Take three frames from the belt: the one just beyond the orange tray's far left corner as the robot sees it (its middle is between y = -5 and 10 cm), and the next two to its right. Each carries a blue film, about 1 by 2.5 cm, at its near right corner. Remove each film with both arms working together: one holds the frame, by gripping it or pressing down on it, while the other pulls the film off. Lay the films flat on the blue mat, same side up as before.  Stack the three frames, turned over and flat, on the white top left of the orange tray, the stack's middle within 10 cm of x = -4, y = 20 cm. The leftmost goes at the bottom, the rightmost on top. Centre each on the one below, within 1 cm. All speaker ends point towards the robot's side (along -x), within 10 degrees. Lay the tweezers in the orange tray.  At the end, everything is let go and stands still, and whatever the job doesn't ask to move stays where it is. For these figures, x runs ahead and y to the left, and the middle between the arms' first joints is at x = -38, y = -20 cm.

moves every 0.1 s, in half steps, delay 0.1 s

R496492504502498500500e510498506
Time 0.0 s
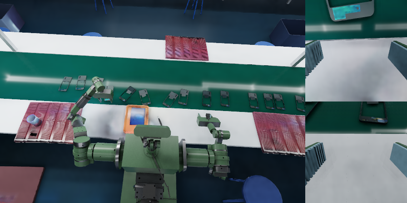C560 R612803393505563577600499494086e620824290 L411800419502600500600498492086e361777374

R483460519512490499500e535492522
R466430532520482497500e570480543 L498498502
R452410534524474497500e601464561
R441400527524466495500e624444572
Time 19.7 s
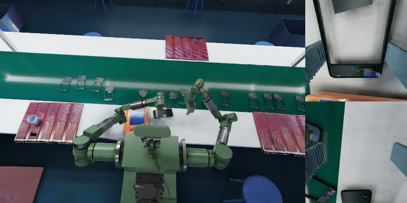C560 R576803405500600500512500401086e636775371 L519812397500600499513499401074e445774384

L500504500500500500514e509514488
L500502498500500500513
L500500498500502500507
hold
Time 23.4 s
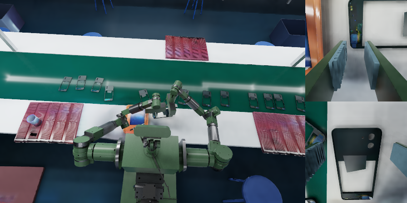C560 R541806401500600500512500401086e609776379 L511803390500600499599500512023e447781378

R500516502 L498510500e475482523
R500514500500498500500 L498510500e470474532
R500512500 L496506504
R502510500e492516492 L498504502
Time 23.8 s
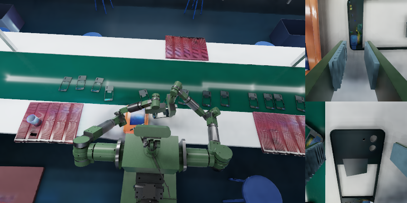C560 R541809401500600500513500401086e609778378 L511805390500600499599500512023e443779381

R502508500e492518490 L500506500
R500508500 L500510500e483484517
R498508500 L500508500e481480519
R500506500 L496506504502498502500
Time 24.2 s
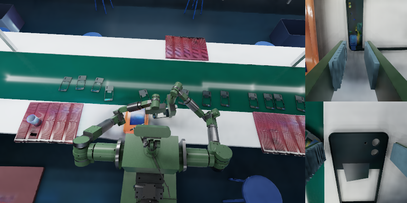C560 R542811402500600500513500401086e609780377 L511807390500600499599500512023e441778383

R500506500 L498506502
R500506500 L498506500
R500504500 L500504500
R500504500 L500504500
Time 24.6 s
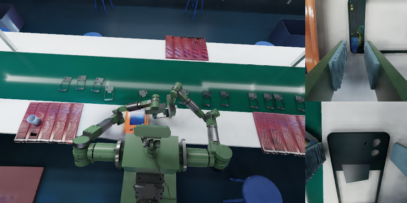C560 R542812402500600500513500401086e609781377 L511808390500600500599500513023e440778384

L500506500
L500506502
L500506502e492496504
R500502500 L498504500
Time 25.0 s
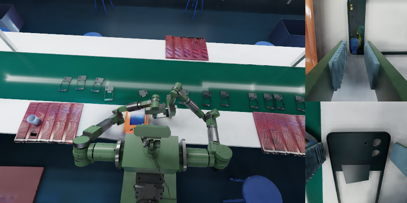C560 R542812402500600500513500401086e609781377 L511809391500600500599500513023e440778384

L498504500
R500502500 L500506500
L500506500
R500502500 L498504500
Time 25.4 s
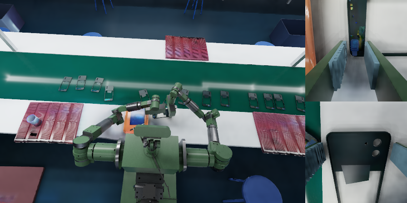C560 R542812402500600500513500401086e609781377 L510810391500600500599500513023e439778384

L500504500
R500502500500500500472
R500502498500500500472
R500500500500500500485
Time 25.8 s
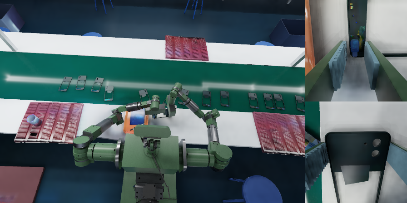C560 R542812402500600500513500401074e609781377 L510810391500600500599500513023e439778384

R500500500500500500485
R500502500500500500485
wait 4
L498502500
L498504500
L498504502500498500500
hold
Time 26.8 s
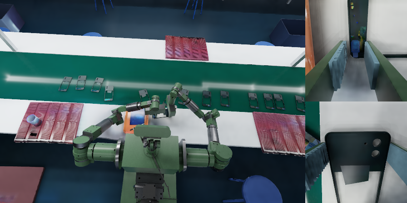C560 R542813402500600500513500401074e609781377 L510811391500600500599500513023e438778384

L500504500
hold
hold
L500502500
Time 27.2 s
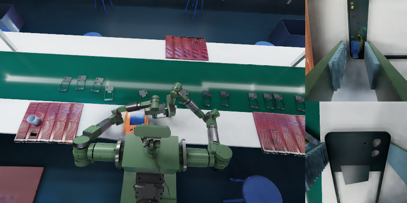C560 R542813402500600500513500401074e609781377 L510811391500600500599500513023e438779383

L500502500e504510492
L500504500e504510492
L500500500
L500500500
hold
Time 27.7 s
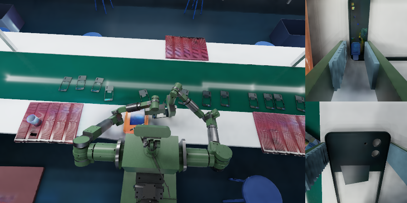C560 R542813402500600500513500401074e609781377 L510812391500600500599500514023e438780383

hold
L500500500500500500485
L500500500500500500485
L500496500500500500495
L500492500
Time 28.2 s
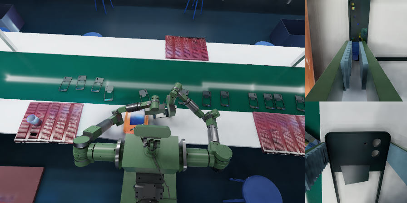C560 R542813402500600500513500401074e609781377 L510812391500600500599500514010e439779383

L500482500
L500472500
L472458509500502500500
L445450519500506500500
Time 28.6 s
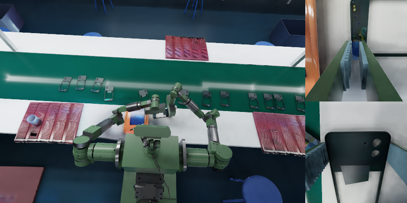C560 R542813402500600500513500401074e609781377 L508806391500600499599500513010e438778384

L461472516
L488494507e485486513
L500500500e492490508
hold
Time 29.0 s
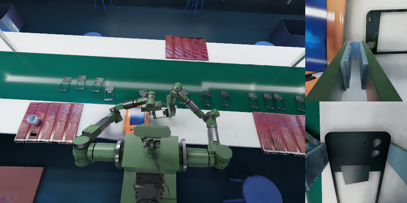C560 R542813402500600500513500401074e609781377 L503802393500600500599501511010e435775387

hold
hold
L480504509e478500505
L430516533e423500518
L375524554500502500500e361496525
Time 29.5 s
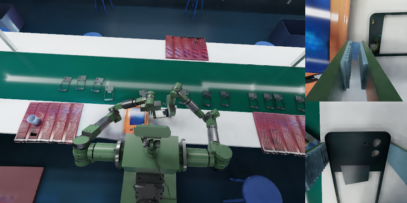C560 R542813402500600500513500401074e609781377 L497804396500600499599500511010e426775388

L345520558e331488520
L352512545500502500500e342480508
L397504527e392482499
L456500510e456492498
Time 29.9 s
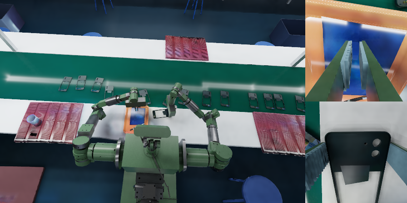C560 R542813402500600500513500401074e609781377 L472807405500600499600500509010e402773391

L492500502
hold
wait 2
L506506496
L512510491
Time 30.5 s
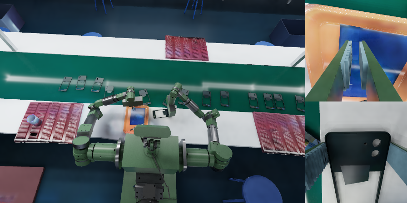C560 R542813402500600500513500401074e609781377 L468807405500600500600500509010e397773390

L512508493
L506510498e516520491
L504514500e513524489
L502516498
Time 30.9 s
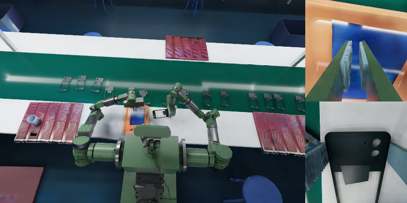C560 R542813402500600500513500401074e609781377 L470809404500600500600500509010e399775389

L500514498
L500510498
L500508500
L500508500e508516492
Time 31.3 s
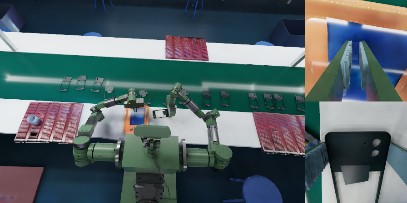C560 R542813402500600500513500401074e609781377 L471811404500600500600500509010e399777388

L500504500500500500510e510514494
L500502498500500500510
L500500500500500500505
hold
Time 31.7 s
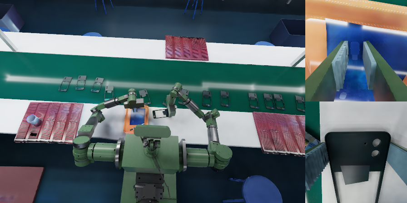C560 R542813402500600500513500401074e609781377 L470812404500600500600500509019e400778388

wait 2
L500478500
L500456500
L502468502
L502490502
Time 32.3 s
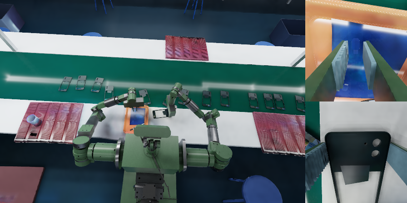C560 R542813402500600500513500401074e609781377 L470806405500600500600500509019e401777389

hold
hold
R500478500 L502478500
R498454502 L504458504
R493436514508496508490 L511442515495502484540
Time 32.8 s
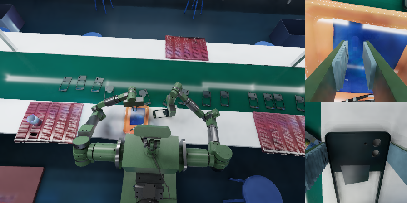C560 R542809402500600500513500401074e609779378 L471803404500600499600500509019e401774390

R489430527517492517490 L515434521490502468540e461464512
R486428535521488523490 L515432527488500465540e451460512
R486430539523488525490 L515432529488502467531
R486432541523488527490 L519432529488502467516
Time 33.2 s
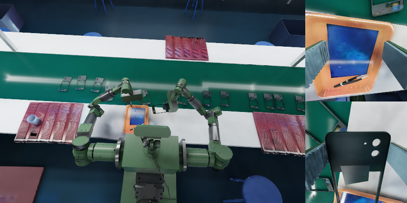C560 R539794408485598513519516403074e611775380 L475789409524597491597477508082e396768392

R486432541523488527490e512506493 L521434527488502465500
R486432541523488525490e502514492 L521434527488502465500
R484434539523488525490 L523432527488500465500
R484432539523490527490 L525432527488502467500
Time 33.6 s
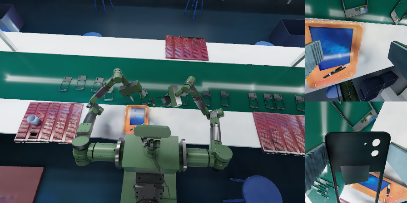C560 R535780417465589528524537410074e614775379 L479775415547586482588454510085e395767393

R486432541521490527490 L527432527488502467500
R486432539523488525490e483524489 L529432527488502465500
R484432539523488525490e471532487 L531432526488502465500
R482434537521488527490 L533432526488502465500
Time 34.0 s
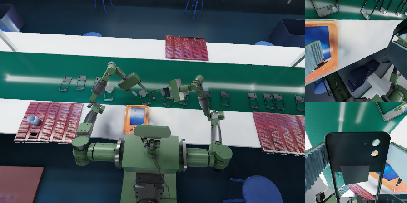C560 R532766425446575538523556420074e615778377 L485761421567570475574434514085e397766393

R484432539521488527490 L535430526488502465500
R486432537523488527490 L537430526488502467500
R484432537523488527490e472522491 L537432526488502467500e546496504
R486432539521488525490e462522492 L539432526488502465500e552496503
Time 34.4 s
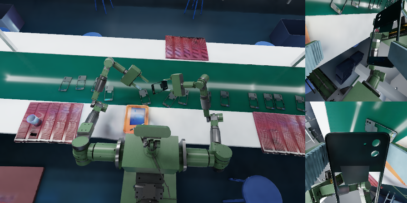C560 R529751434429556544517573434074e613781375 L492746427582548469555419519085e404765394

R482432537521488527490 L543430524488504465500
R484432537523488527490 L545430524488504465500
R484432537521488525490 L545430526488502465500
R484432537521488525490 L545430526486502467500
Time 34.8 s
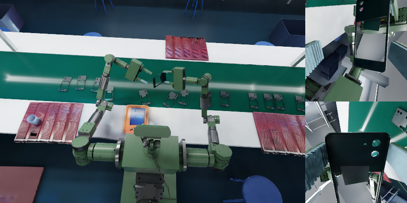C560 R526739441418536544509584447074e607784374 L500734432590526464536410525085e413763395

R486430537521488527490e456504500 L545430526486502467500
R486430537521488527490e450500502 L547430526488502465500
R482430535521488527490 L547430524488504465500
R491460520513494515490 L529458513493502480500
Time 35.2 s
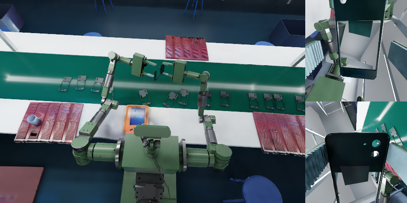C560 R522724449409513540496592462074e600784375 L510719437592499462513406533085e422760395

R498490504 L508486502
R500500500
hold
hold
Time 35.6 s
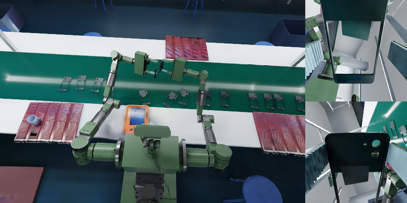C560 R522721451408507539492593465074e598783375 L513715438592493461507406534085e426758395

L508502498
L514502495
L514502493
L510502496
L508502498
